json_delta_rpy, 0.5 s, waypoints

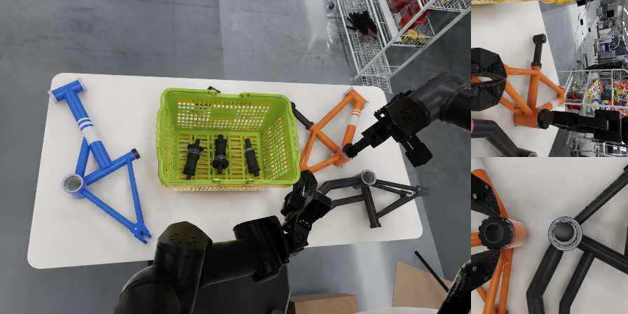R 464 -354 89, -1 2 -100, -53 85 2, 49. L 385 -187 92, 81 -47 -36, -52 -86 -3, 0. Camera 150 212 894, 33 -21 -92, -7 -98 20

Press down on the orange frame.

{"right": {"position": {"x": 0.1, "y": 2.4, "z": -1.4}, "rotation": {"roll": -1.8, "pitch": 0.1, "yaw": -46.1}, "grip": 0.37}, "left": {"position": {"x": -1.9, "y": 3.3, "z": -4.8}, "rotation": {"roll": 0.9, "pitch": 0.4, "yaw": 0.0}}}
